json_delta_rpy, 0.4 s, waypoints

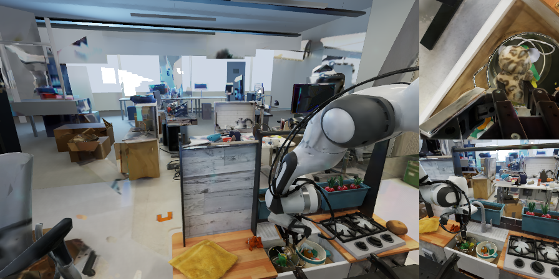R 568 31 38, -11 -2 -99, 76 65 -10, 25. Camera -41 463 711, 95 -13 -28, -14 -99 0

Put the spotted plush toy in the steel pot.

{"arm": {"position": {"x": 3.2, "y": -7.9, "z": -55.7}, "rotation": {"roll": -0.2, "pitch": -0.5, "yaw": 0.0}, "grip": 0.00}}
